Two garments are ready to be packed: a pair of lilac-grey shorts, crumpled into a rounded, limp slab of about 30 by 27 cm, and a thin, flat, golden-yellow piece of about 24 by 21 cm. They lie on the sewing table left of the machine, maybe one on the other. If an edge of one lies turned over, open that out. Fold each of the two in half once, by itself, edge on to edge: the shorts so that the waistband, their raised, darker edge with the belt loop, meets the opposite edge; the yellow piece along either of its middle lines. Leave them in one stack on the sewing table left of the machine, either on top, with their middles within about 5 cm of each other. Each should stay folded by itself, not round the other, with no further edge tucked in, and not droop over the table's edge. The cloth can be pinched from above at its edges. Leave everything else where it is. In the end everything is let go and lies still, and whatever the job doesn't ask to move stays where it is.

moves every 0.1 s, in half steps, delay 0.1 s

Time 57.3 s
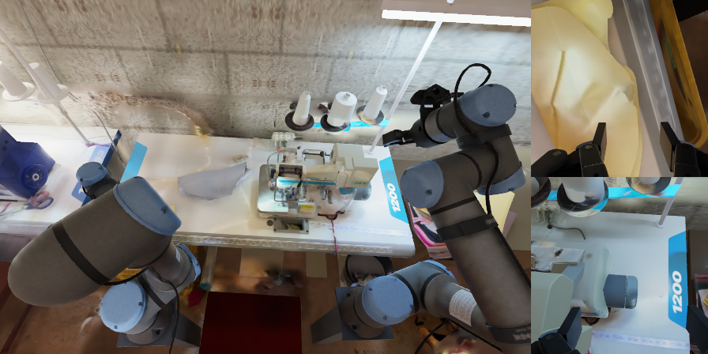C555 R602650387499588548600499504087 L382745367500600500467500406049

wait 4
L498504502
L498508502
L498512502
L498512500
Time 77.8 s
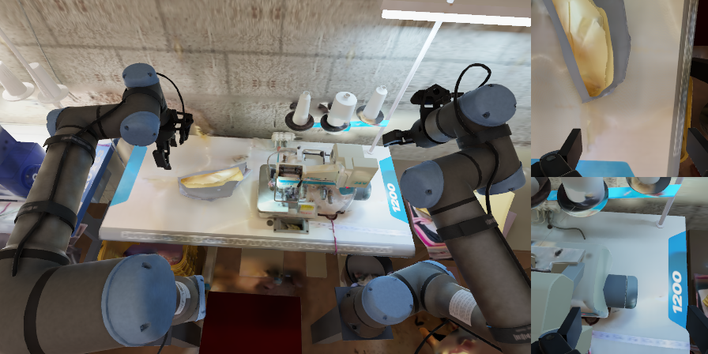C555 R602650387499588548600499504087 L431682393500600500498500400088

hold
hold
hold
hold
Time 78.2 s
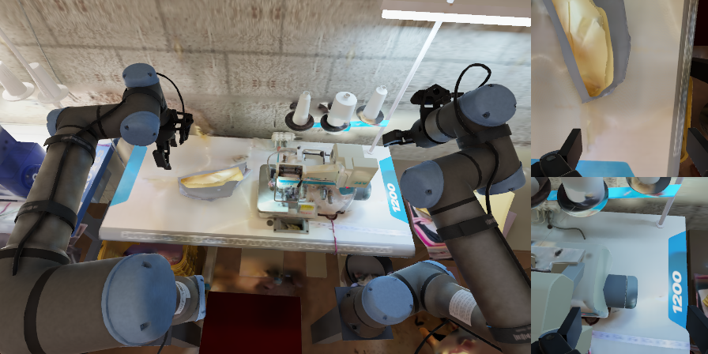C555 R602650387499588548600499504087 L431682394500600500498500400088

hold
hold
hold
hold
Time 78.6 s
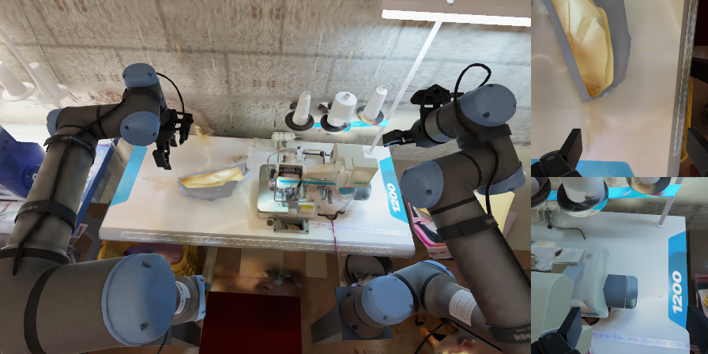C555 R602650387499588548600499504087 L431682394500600500498500400088

hold
hold
hold
hold
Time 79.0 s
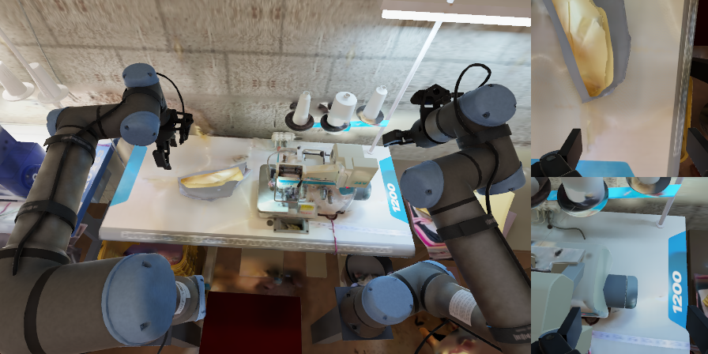C555 R602650387499588548600499504087 L431682394500600500498500400088

done
